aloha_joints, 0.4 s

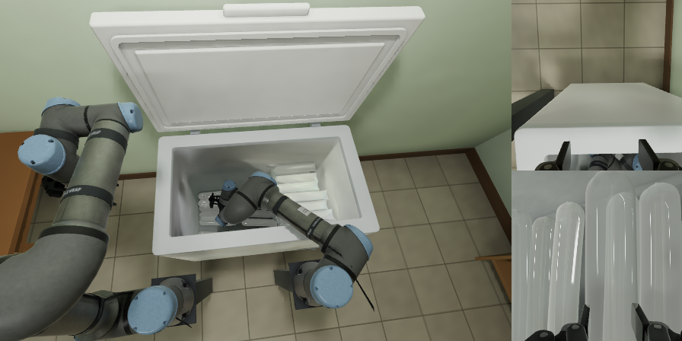R joints -47 -200 -56 -21 119 -42, 412 124 100, -41 27 -87, 90 -6 -44, 40. L joints 93 -79 95 74 90 92, 351 409 910, 0 0 -100, 100 0 0, 64. Camera 78 1 1688, 38 -9 -92, -11 -99 5
[1.617, -1.381, 1.665, 1.288, 1.574, 1.611, 0.73, -0.815, -3.489, -0.979, -0.373, 2.072, -0.726, 0.45]

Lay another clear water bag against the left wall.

[1.617, -1.381, 1.665, 1.288, 1.574, 1.611, 0.73, -0.819, -3.510, -0.926, -0.377, 2.096, -0.725, 0.01]
